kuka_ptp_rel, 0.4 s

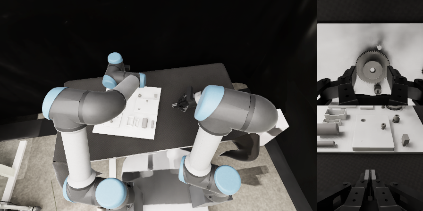R joints -203 -74 133 -136 -39 -107, 479 -103 70, 18 77 -62, 98 -22 0, 1. L joints -195 -58 94 -126 -90 -1, 654 218 55, 0 0 -100, -23 -97 -1, 45. Camera -118 43 1085, 51 -3 -86, -10 -99 -2

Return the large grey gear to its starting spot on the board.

R: GRIP(0.0)
L: PTP_REL {A1 -0.01, A2 0.03, A3 0.06, A4 -0.06, A5 0.00, A6 0.00}
L: GRIP(45.3)
